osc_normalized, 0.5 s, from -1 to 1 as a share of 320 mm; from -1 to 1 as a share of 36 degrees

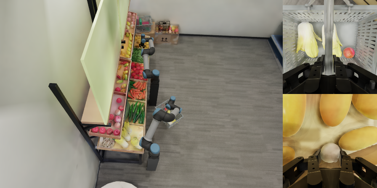R 260 -1442 261, 5 14 -99, -96 29 0, 35. L -238 -105 276, 0 0 -100, 61 -79 0, 17. Camera 146 1296 2679, 2 -56 -83, -100 -5 1

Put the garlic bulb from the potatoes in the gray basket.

[0.002, -0.005, 0.140, -0.020, 0.002, -0.020, 1.00, 0.000, 0.000, 0.000, 0.000, 0.000, 0.000, 0.99]
